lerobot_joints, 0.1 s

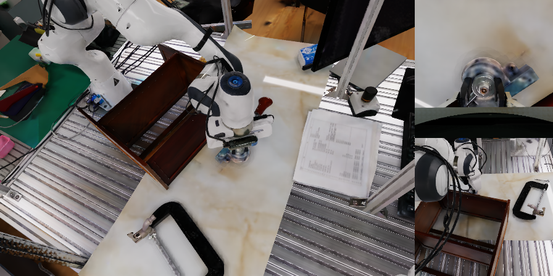R joints -6 39 -1 -100 0 136 92, 647 -86 55, -3 0 -100, -82 -57 3, 35. Camera 857 -437 795, -38 40 -84, 88 44 -19
{"j1.pos": -6.4, "j2.pos": 38.5, "j3.pos": -1.0, "j4.pos": -99.8, "j5.pos": 0.1, "j6.pos": 135.7, "j7.pos": 91.7, "grip.pos": 44}

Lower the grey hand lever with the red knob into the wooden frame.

{"j1.pos": -6.3, "j2.pos": 32.8, "j3.pos": -1.0, "j4.pos": -100.9, "j5.pos": 0.2, "j6.pos": 132.7, "j7.pos": 91.8, "grip.pos": 0}
